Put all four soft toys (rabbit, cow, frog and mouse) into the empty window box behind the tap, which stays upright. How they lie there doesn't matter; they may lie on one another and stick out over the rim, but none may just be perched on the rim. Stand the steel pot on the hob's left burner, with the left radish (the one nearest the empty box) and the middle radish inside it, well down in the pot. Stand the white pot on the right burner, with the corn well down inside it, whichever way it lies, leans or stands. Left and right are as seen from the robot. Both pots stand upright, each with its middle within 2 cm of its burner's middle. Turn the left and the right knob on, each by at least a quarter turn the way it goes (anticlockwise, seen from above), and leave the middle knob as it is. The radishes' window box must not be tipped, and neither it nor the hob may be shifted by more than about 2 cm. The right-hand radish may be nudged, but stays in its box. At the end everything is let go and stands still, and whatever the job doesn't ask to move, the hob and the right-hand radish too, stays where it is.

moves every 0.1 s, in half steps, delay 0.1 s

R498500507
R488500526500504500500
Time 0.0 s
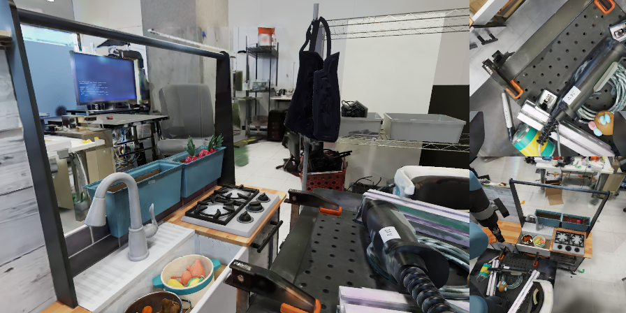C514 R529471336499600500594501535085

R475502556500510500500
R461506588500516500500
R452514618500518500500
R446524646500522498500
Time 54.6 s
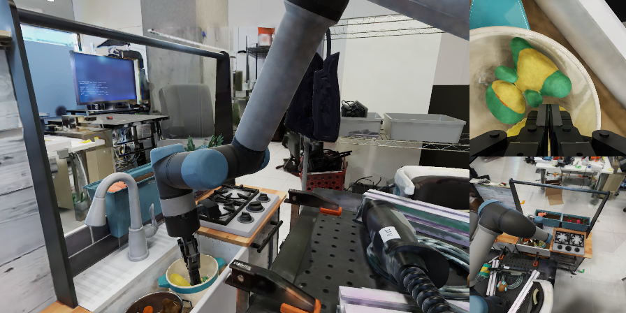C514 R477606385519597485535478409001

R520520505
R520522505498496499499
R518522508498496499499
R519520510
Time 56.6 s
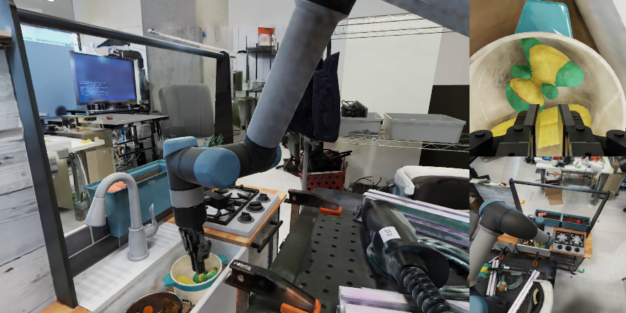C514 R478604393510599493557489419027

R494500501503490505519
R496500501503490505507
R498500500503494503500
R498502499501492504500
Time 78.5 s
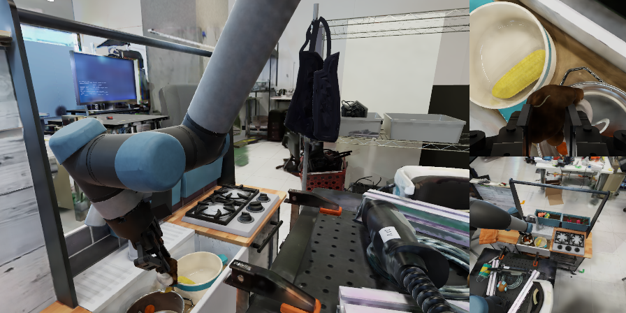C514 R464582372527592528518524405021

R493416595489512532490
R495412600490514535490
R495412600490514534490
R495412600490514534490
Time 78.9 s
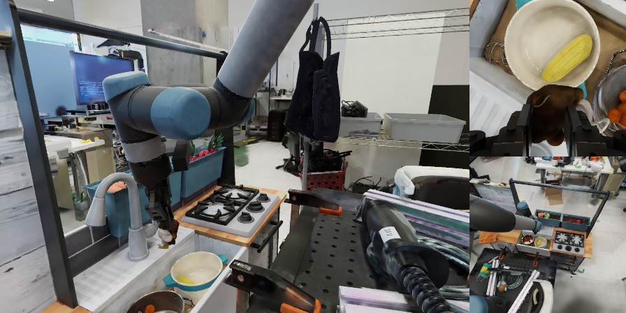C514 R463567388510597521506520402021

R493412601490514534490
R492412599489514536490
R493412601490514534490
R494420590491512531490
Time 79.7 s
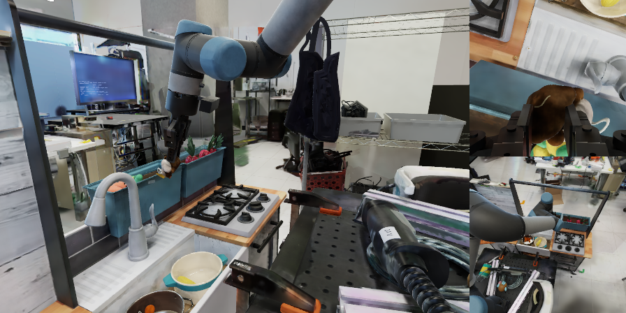C514 R460540419476597510485506401021

R486488533497504513490
R483498529497504511490
R480504526496506509490
R477510524496506509490
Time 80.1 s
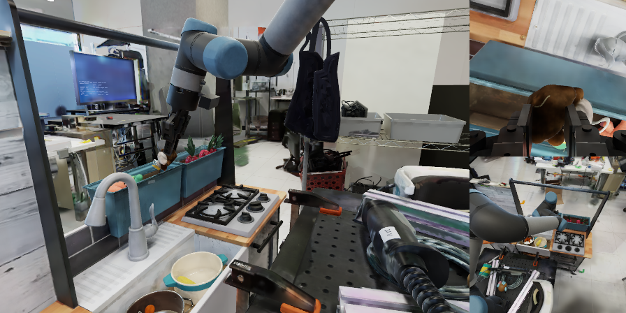C514 R457538424469595508482503402021

R475512523496506509490
R474516519496504509490
R476518519498504509490
R475520517498504509490
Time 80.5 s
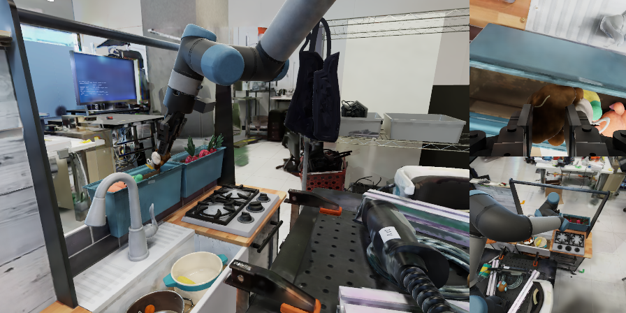C514 R452539427463593507479499402021

R475520517498504509490
R477522516496504509490
R479524516496504509490
R483528515498504507490
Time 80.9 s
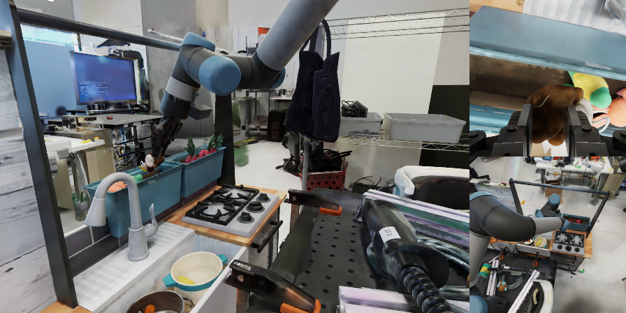C514 R448543429458590506477496403020

R485530512
R490534511
R492536508
R493538506
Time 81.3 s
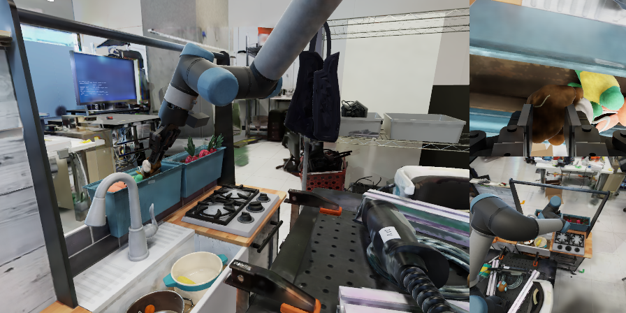C514 R445547431457590507477496403020

R495538503
R497536503
R497536503
R497524503500500500540
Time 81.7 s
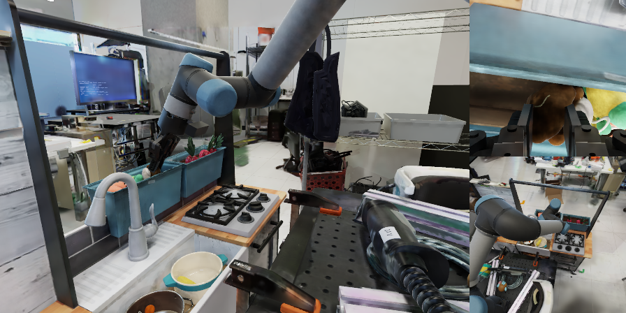C514 R445552431457590507476496403020

R499514502500500500540
R499506502500500500540
R500506502500500500532
R500506502500500500520
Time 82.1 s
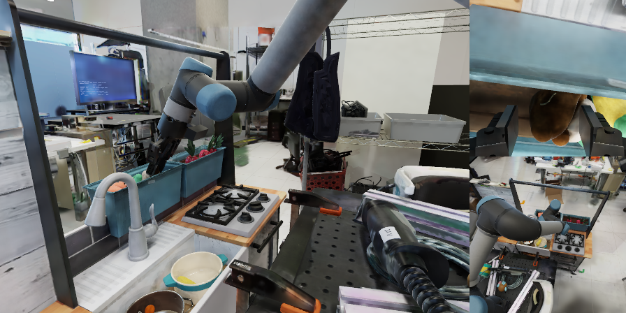C514 R444554431456590507477496403054

R500504502500500500508
hold
hold
hold
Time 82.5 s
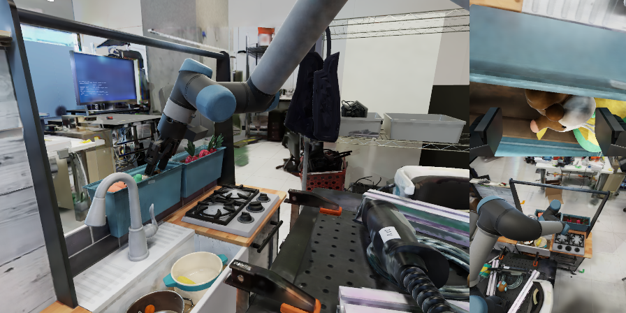C514 R444555431456590507477496403062

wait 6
R500488500
R500474500
R507454494
R515438488
R533426475
R545422468
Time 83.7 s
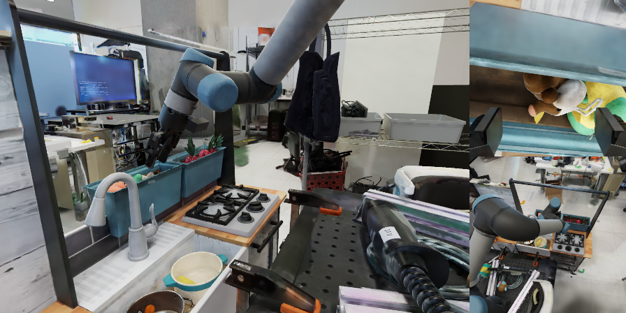C514 R446547430457590506477496403062

R547428465
R542436469
R524460481
R512480491
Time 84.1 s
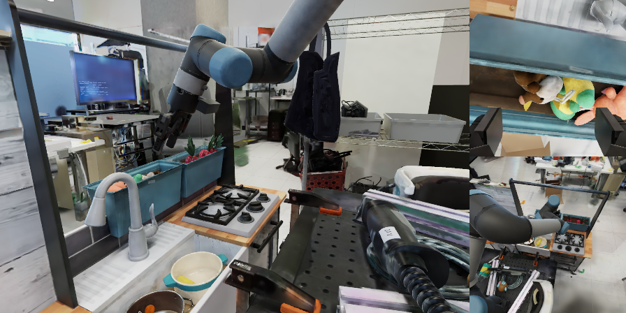C514 R454535424456590506477496403062

R500494498
R500494498
R500494498
R500496498
R500496498
hold
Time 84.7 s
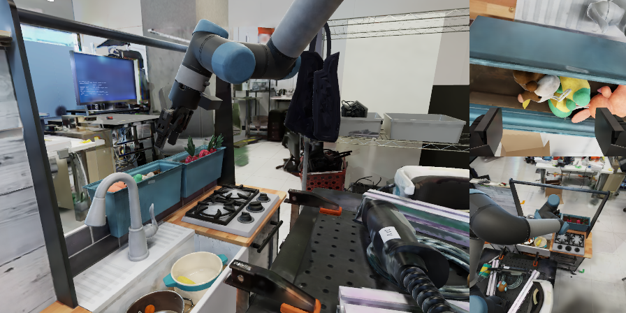C514 R454535424456590507477496403062

hold
hold
hold
R509538494499496490500
R532630479498488468500
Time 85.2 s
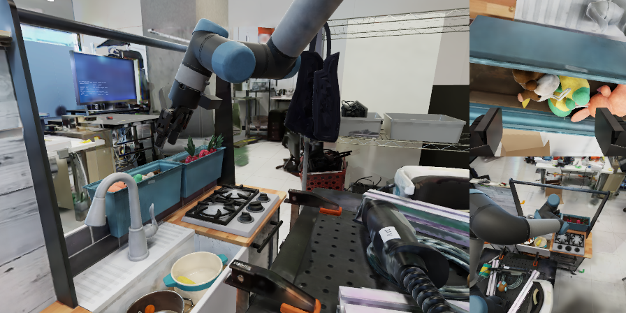C514 R455535424457590506477496403062

R565738455497474439500
R596796432495462423500
R570696449495472448500
R570660449494472454500
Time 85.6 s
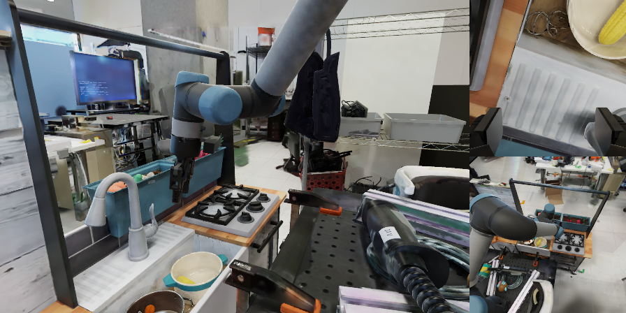C514 R466573416490599500492499400062

R550608462496478468500
R542592469497482474500
R511526493499496494500
R500506500
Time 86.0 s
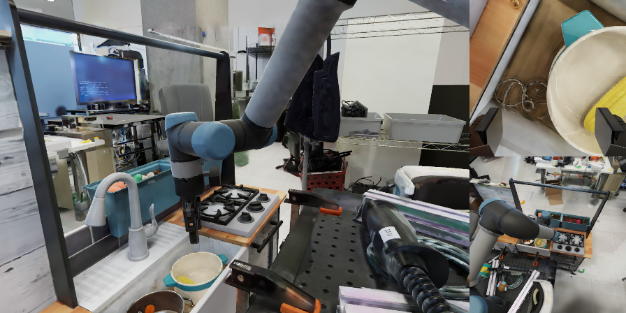C514 R475591409509600498503498400062

R500504500
R500504502
R502504501
R502504501
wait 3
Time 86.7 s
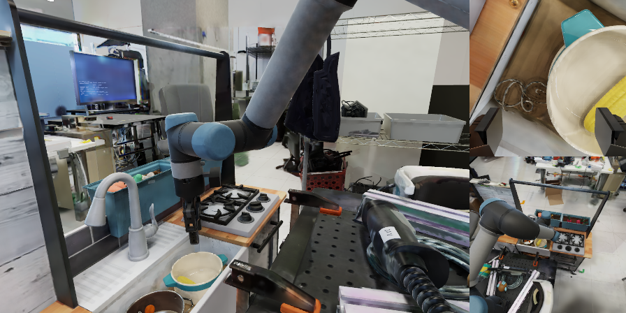C514 R475592409509600498503497400062

hold
R500510500500498500460
R500520500500498500460
R500528500500496500461
R500528500500496500476
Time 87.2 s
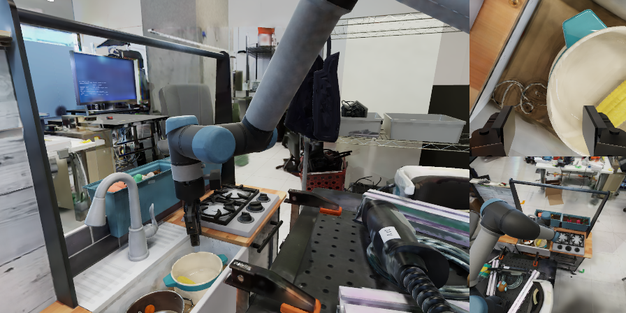C514 R475594409509600498504497400038

R500528500502496500491
R500528500
R500528498500498500500
R500528498
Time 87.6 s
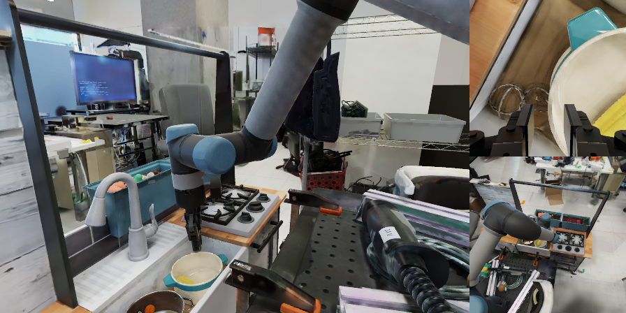C514 R475599409509600498506498400022

R500528498
R502528500
R502528500
R502528500
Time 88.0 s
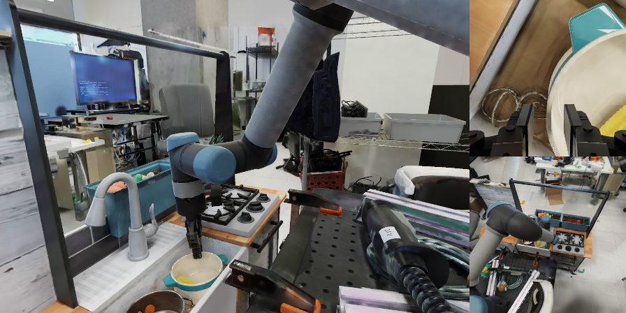C514 R475604409509600498507497400022

R500518500
R500508502
R500500502502500501478
R500500502502500501478
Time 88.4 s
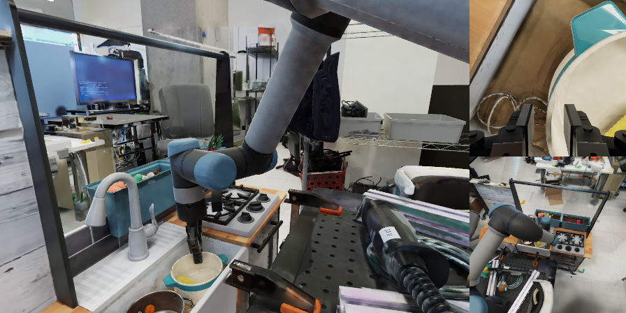C514 R476607409509600498507497400022

R500500500500500500479
R498498500500500500493
R500498500500500500492
R500500500500500500493
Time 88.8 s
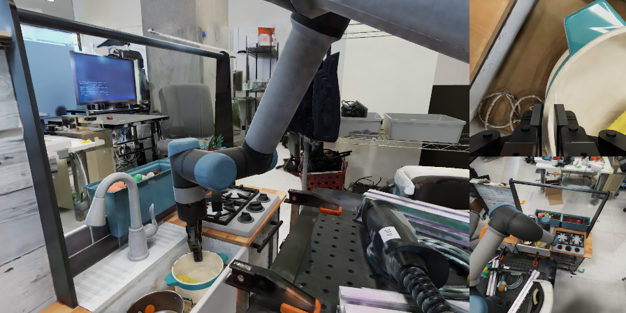C514 R476607409508600498507498400008

hold
hold
hold
hold
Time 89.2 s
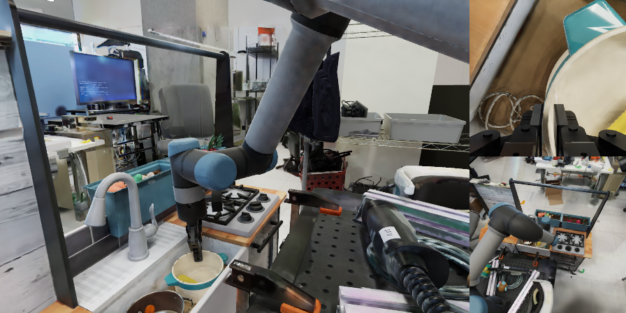C514 R476607409509600498507498400007

R500484498
R500468498
R500438498
R500418500
R501392506
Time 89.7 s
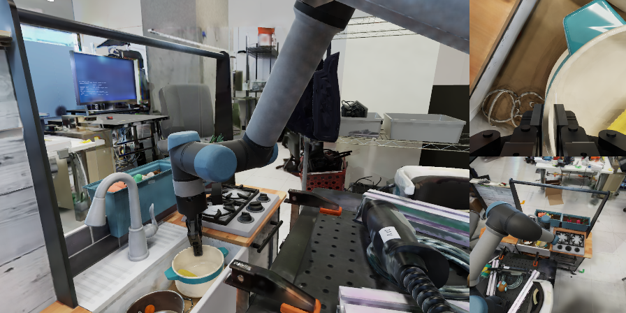C514 R476601409509600498507497400007

R502382510
R511378528
R519384541
R523400548
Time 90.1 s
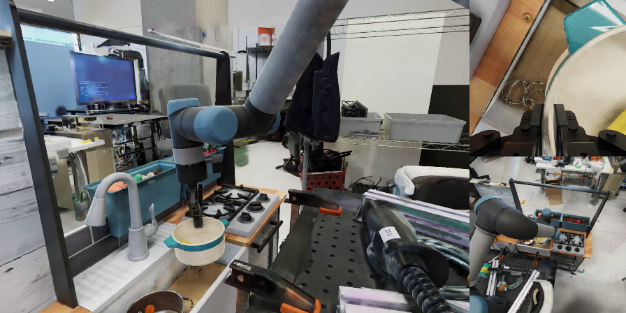C514 R478578413509600498507497400007

R517412543
R509446527
R503470514
R499492504
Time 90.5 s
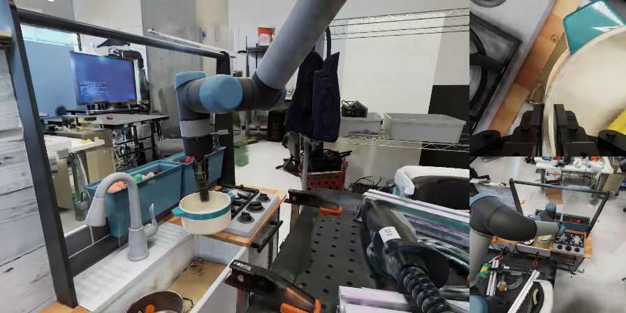C514 R480568417509600498507497400007

R499492504
R499494504
R499494504
R499496502
R499496502
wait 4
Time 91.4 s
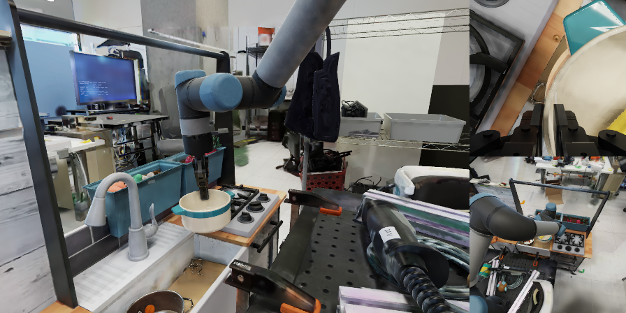C514 R480567418509600498507497400007

R501500504500502500493
R506500517502512501493
R514500538502524501493
R523502558503540503493
R531504575501550504493
R543508586501562504493
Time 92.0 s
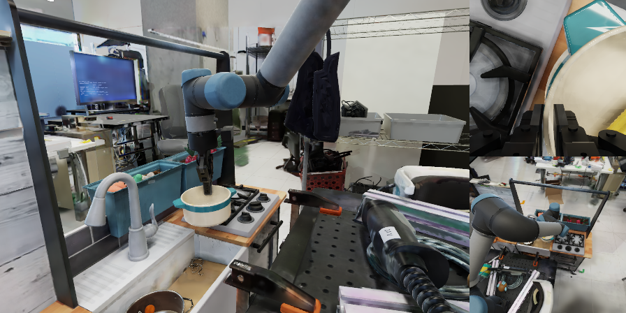C514 R483566426507600499490499401007

R552508598501568504493
R560510604501574504493
R567510607501578504493
R573510607501580504493
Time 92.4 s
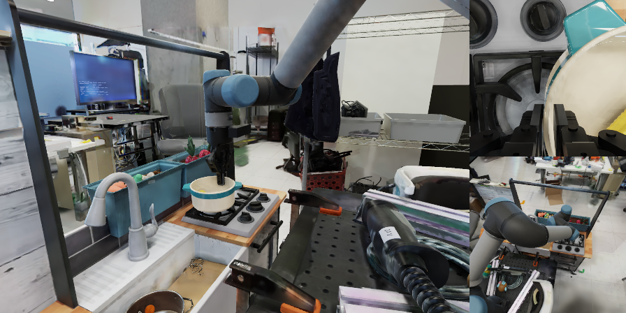C514 R492566444503600498449500414007

R576510604501580504493
R580510601500578506493
R580510593500574506493
R577510584499568504493
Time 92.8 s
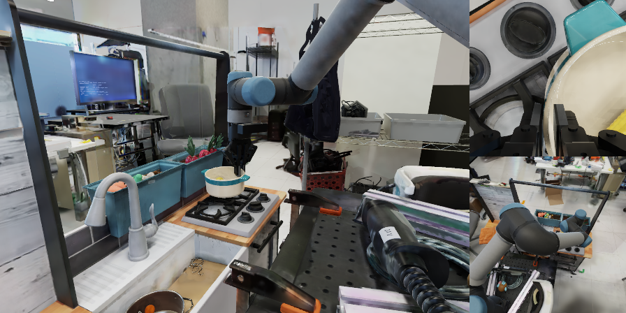C514 R506566464499600499414499449007

R569510569499558502493
R558510557497548503493
R545510540497536503493
R529510524499524502493
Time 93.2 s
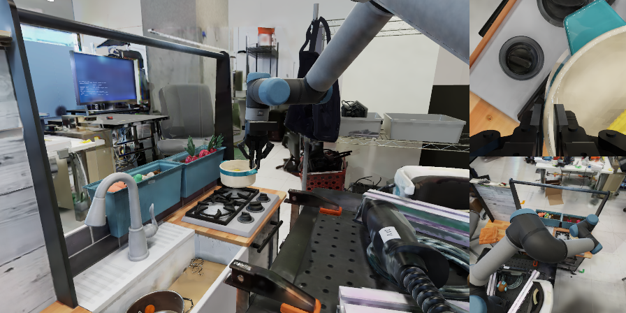C514 R518566477496600500402496482007

R512512507498510500493
R502512500
R499512496
R501512496
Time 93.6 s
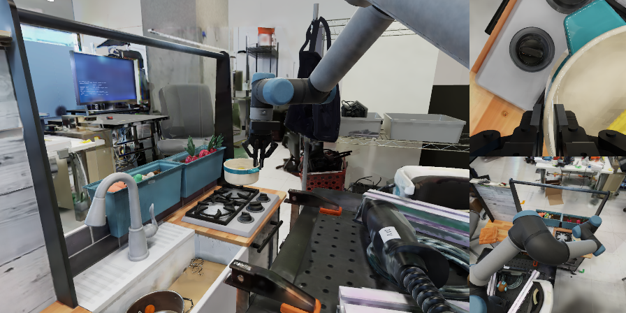C514 R520566479496600499401496489007

R501512496
R499508496
R500504498
hold
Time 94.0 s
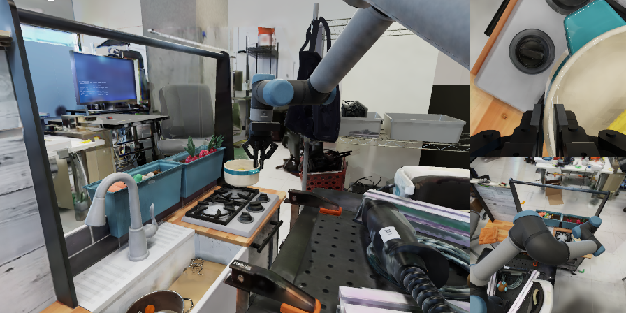C514 R520567479496600499401496489007

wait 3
R492508502
R485514506
R480520509
R480518511
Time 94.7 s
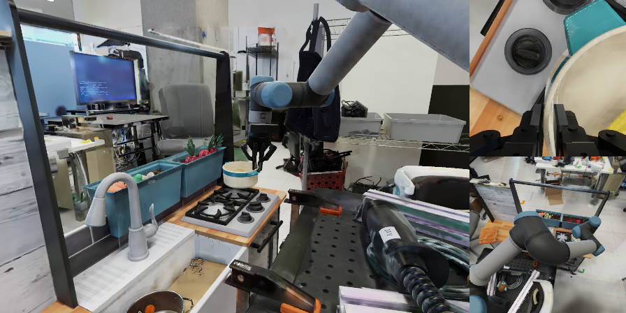C514 R519569479496600499401496489007

R480518511
R478518512
R484520508
R489522505
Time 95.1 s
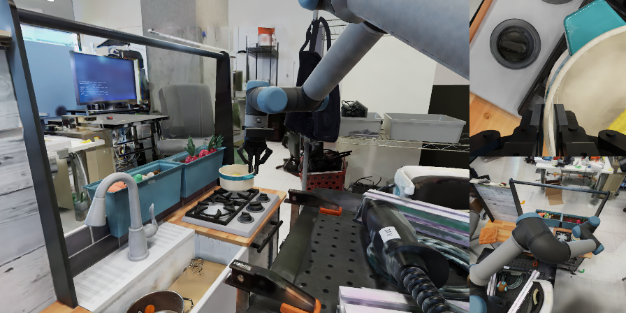C514 R516572481496600499401496489007

R496514501
R496504501
R498496500502500500515
R498496500502500500515
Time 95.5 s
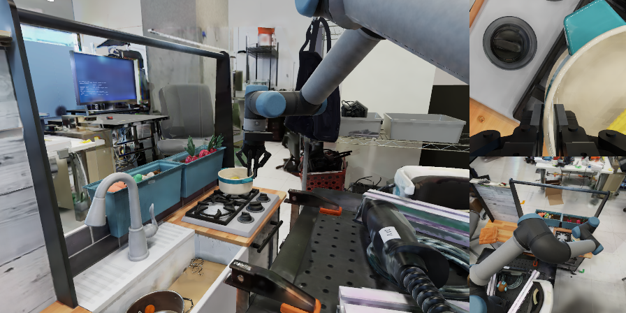C514 R515575481496600498401496489007

R499496502502500500515
R497496503500500502506
R499496502
hold
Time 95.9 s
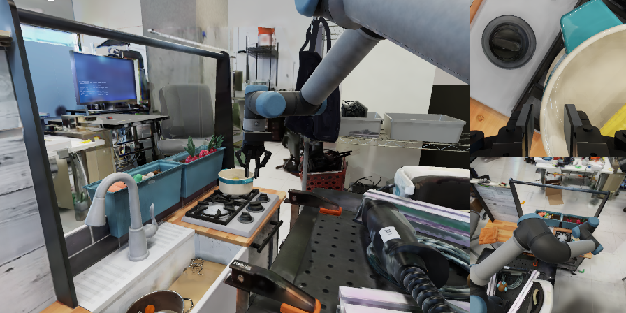C514 R515575481495600499401495489022

hold
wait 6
R500486500
R500474500
R496454491
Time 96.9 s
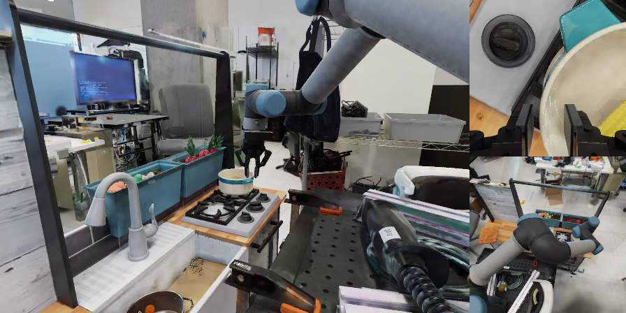C514 R515573482495600499401495489022

R491446482
R482434461
R475430449
R472436445
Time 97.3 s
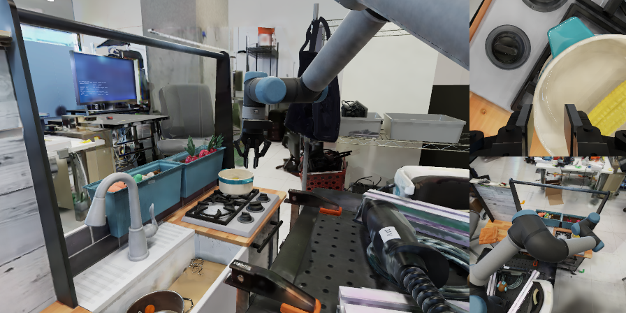C514 R513563478495600499401495489022

R473442451
R482468471
R492486485
R497502497
